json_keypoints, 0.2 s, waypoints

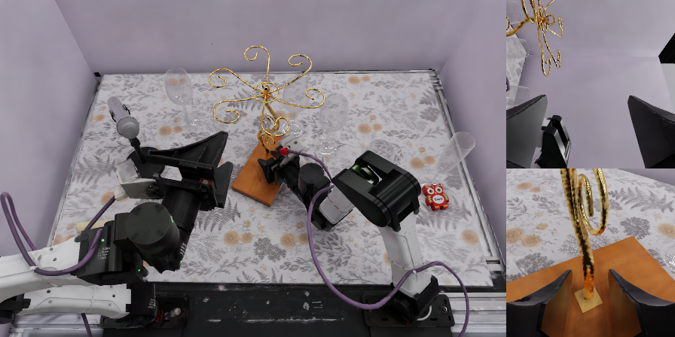R 397 9 58, 81 59 -4, 59 -81 0, 40. L 172 92 417, 97 -22 1, -1 2 100, 90. Camera -169 26 934, 52 2 -86, 0 -100 -3
{"right": {"points": [300.6, -62.2, 63.2, 379.6, 32.8, 58.0, 415.0, -15.6, 58.0]}, "left": {"points": [55.3, 119.1, 416.2, 171.9, 93.3, 472.4, 172.6, 91.3, 362.6]}}

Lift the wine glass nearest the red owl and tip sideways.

{"right": {"points": [272.4, -83.9, 62.0, 349.8, 12.6, 58.1, 386.1, -35.2, 58.3]}, "left": {"points": [55.4, 119.1, 416.1, 172.1, 93.5, 472.3, 172.8, 91.4, 362.5]}}
